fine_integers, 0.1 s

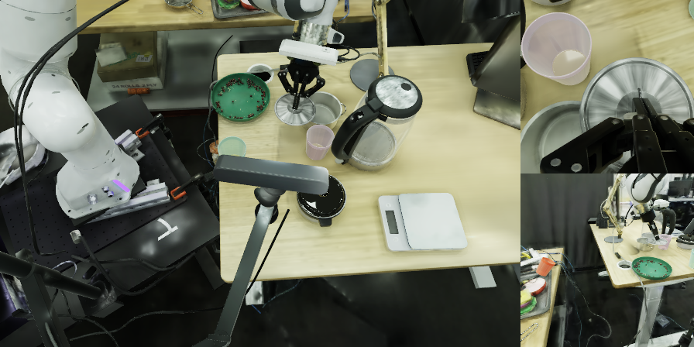R 519 -143 101, -38 -32 -87, -66 75 1, 4. Camera 108 -578 836, 26 38 -89, 83 -55 1
51907,-14262,10134,9334,-24694,2381,392

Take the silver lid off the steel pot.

45398,-13060,9990,10435,-24530,2662,0
